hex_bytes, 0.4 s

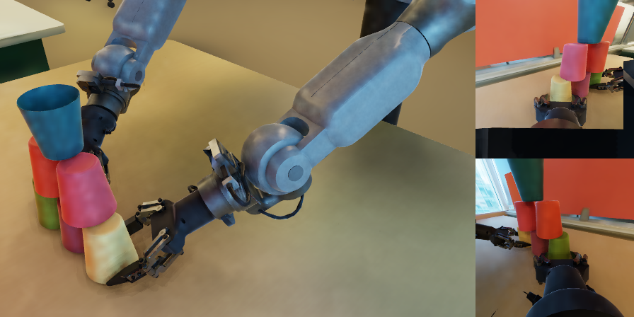R -298 483 543, -18 44 -88, -98 0 20, 80. L -186 484 430, -85 48 -20, -23 0 97, 82. Camera 496, 0 58 82, 100 0 0

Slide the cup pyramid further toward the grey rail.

8017E15EF8058028041C07F27EE5DE8067F8801143
